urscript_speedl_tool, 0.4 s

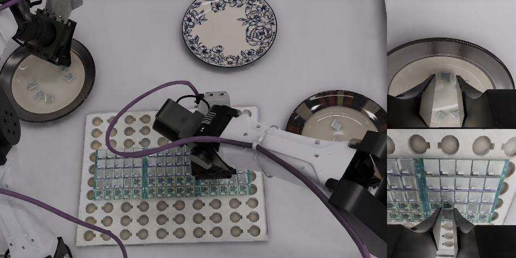R -23 811 224, -1 97 26, 100 0 2, 16. L -366 816 503, 20 92 33, 88 -2 -48, 28. Camera 854, -7 93 36, 100 8 0

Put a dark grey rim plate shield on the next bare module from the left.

speedl(in_tool([-0.002, 0.000, 0.002, 0.00, 0.00, 0.00]), a=5) # right
rq_move(222) # right
speedl(in_tool([-0.005, 0.000, 0.011, 0.00, 0.00, 0.00]), a=5) # left
rq_move(168) # left
